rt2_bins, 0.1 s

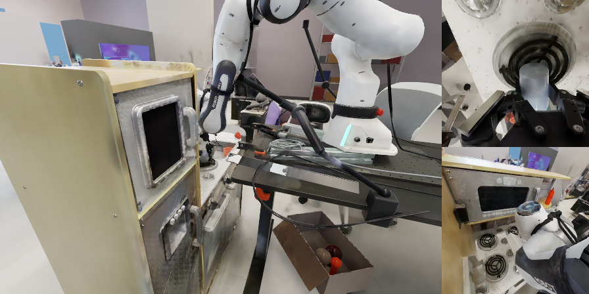R 556 30 39, 0 -37 -93, 100 1 -1, 46. Camera 148 819 469, 35 -85 -40, -92 -39 0

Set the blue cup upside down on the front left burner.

0 128 129 132 131 128 128 240
